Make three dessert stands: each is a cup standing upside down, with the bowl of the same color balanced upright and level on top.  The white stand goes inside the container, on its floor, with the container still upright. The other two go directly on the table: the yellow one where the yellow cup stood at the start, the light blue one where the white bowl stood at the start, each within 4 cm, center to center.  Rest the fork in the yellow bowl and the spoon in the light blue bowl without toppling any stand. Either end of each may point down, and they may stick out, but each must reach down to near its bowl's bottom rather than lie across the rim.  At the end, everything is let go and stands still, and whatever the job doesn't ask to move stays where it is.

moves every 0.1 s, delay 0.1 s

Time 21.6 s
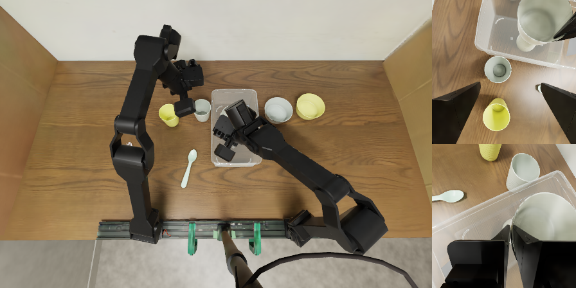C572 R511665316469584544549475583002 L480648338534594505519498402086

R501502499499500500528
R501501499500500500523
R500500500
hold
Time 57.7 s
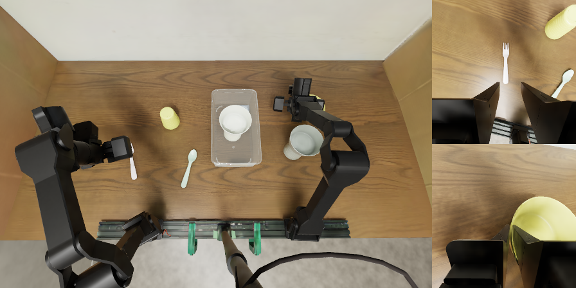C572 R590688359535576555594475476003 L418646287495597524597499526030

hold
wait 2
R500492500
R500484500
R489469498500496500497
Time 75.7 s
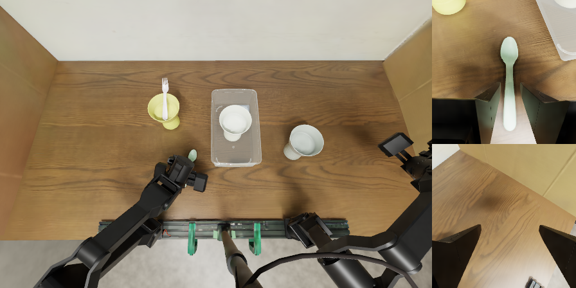C572 R639637281550579535558499419084 L473689285513586549597500474029

L502512507
L502511506
L501508504
L500505502
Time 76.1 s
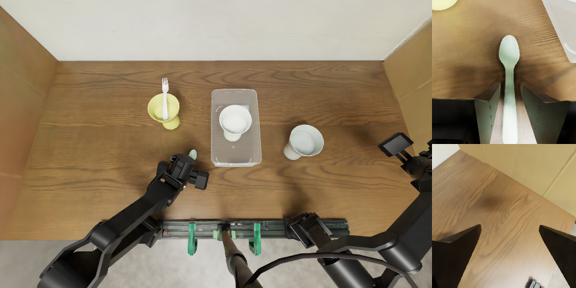C572 R639637281550579535558499419084 L474693287514586549597499474029

L500502501499500500481
L500501500499500500481
L500500500500501500487
L500500500501501500494
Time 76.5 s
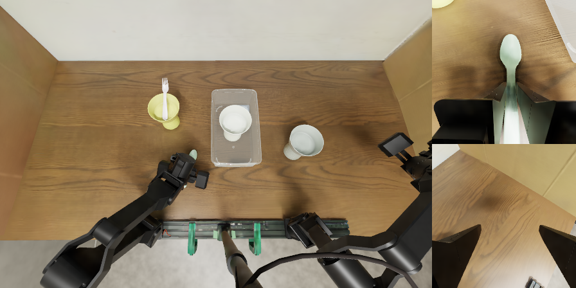C572 R639637281550579535558499419084 L473694288514587548597499474012

L500500500500500500495
hold
hold
hold
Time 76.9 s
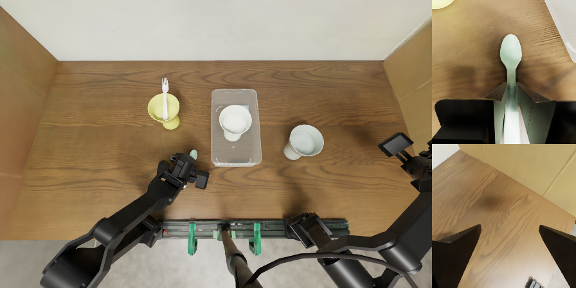C572 R639637281550579535558499419084 L473694288514587548596499473011

hold
L499493496
L497486491
L502467490501502499490
L507453489502505499490
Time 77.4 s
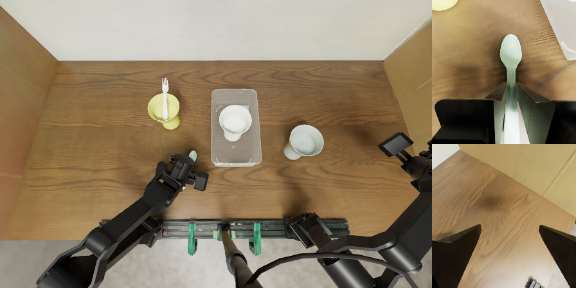C572 R639637281550579535558499419084 L474688285515586548596499472011

L517440496504508498490
L523436501505510497490
L533439506505513496490
L539446507505515496490
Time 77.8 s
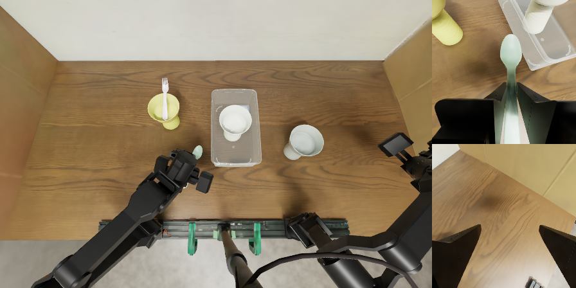C572 R639637281550579535558499419084 L482664285524583551592498460011

L553463510505517496490
L562477512505518496490
L569487513505517496490
L571488514505516495490
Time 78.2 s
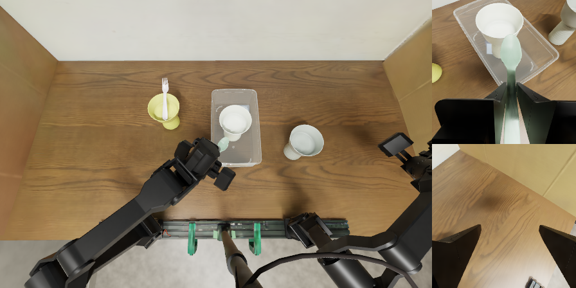C572 R639637281550579535558499419084 L503653289539578548581496441011

L572489513504515495490
L571489514505513496490
L572489513505513496490
L572488514505512495490
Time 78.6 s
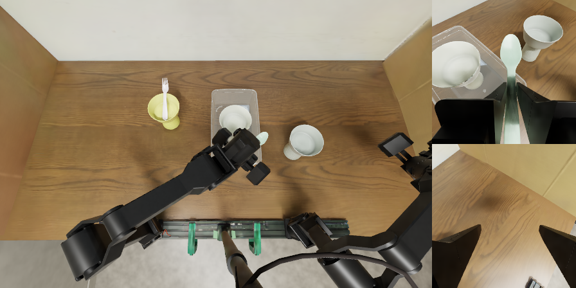C572 R639637281550579535558499419084 L535650295554572543565496424011

L571489514505511495490
L571490514505510495490
L567490513505509495490
L563490512504508496490
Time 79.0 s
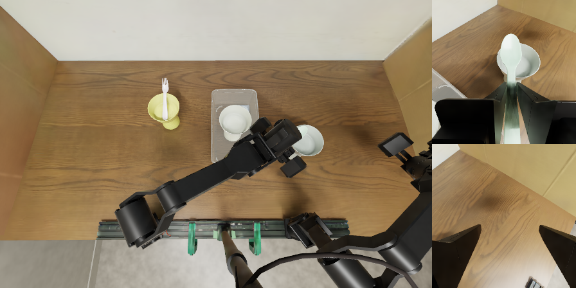C572 R639637281550579535558499419084 L564647300565565539553497415011

L544493508503506497490
L529495506502503498490
L512499503
L504499501
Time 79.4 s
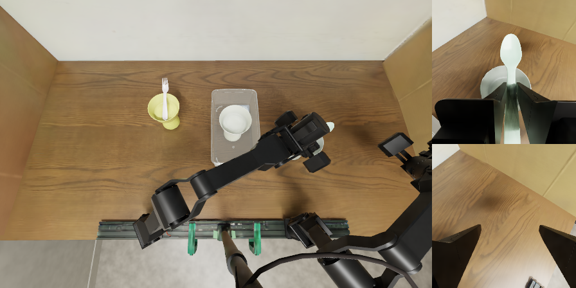C572 R639636281550579535558499419084 L577645303569562537548498412011

hold
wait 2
L505501504
L511502507
L520504514501501500490
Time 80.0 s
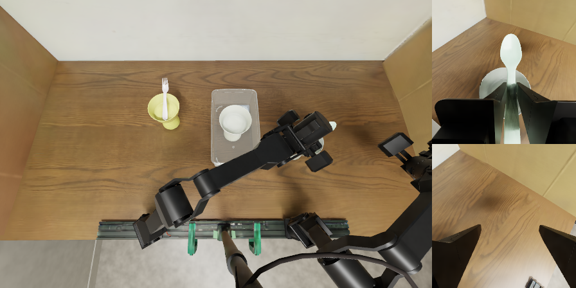C572 R639636281550579535558499419084 L579646304569562537548498412011

L526506519
L527509519
L524511517
L514517510501500501490
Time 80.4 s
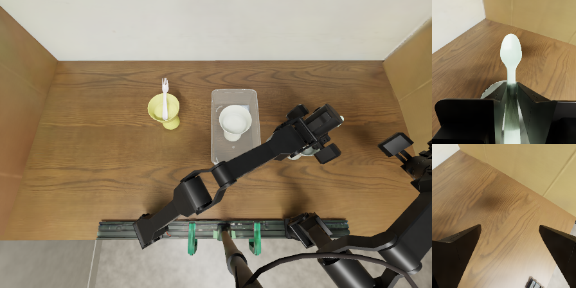C572 R639636281550579535558499419084 L589650311569562537548499412011

L506522505
L499524500
L496524498
L496519498
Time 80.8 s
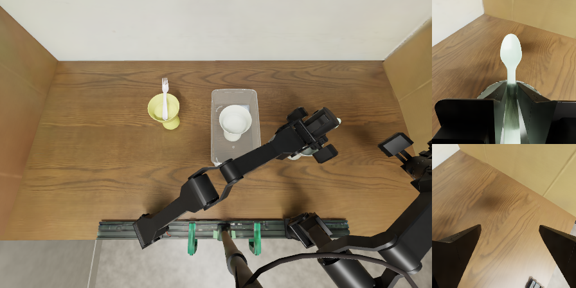C572 R639636281550579535558499419084 L589660312568563536547499412011

L497513499
L498506499
L499504500
L500501500500500500517
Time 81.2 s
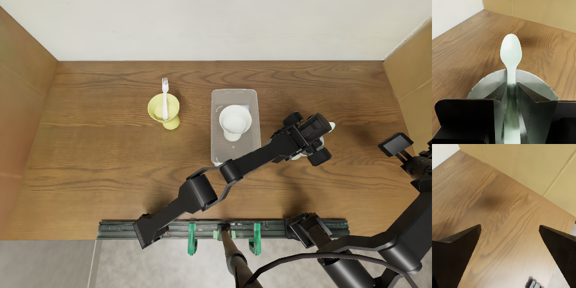C572 R639636281550579535558499419084 L589663311569563536547499412011

L499501500500500500517
L500499500500500500515
hold
hold
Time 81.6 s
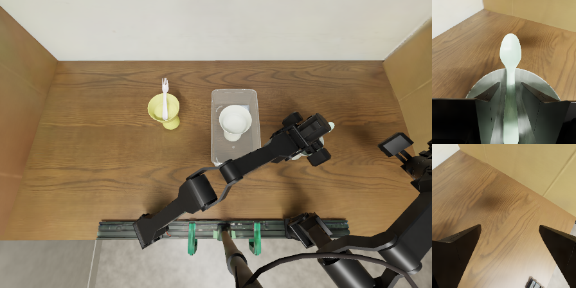C572 R639636281550579535558499419084 L588663311569563536547499412027

hold
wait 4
L496492498
L492486496
L485473492
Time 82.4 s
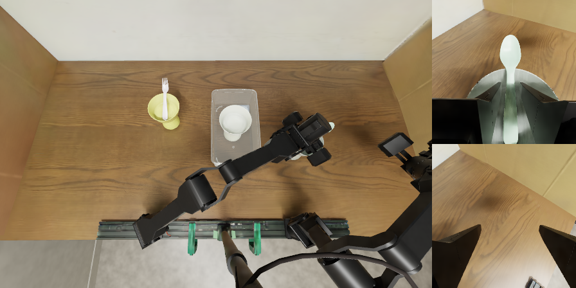C572 R639636281550579535558499419084 L588662311569563536547499412026

L481464489
L480462489500500500524
L481462490500500499524
L486474492500500500512
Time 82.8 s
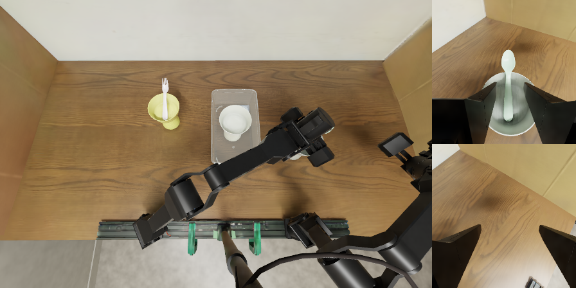C572 R639636281550579535558499419084 L580645307569562537548499412053

L491484495
L497493498
L499497499
hold
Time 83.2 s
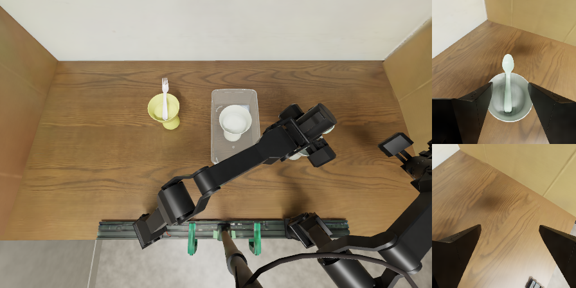C572 R639636281550579535558499419084 L578641306569563537548499412050

hold
hold
hold
hold
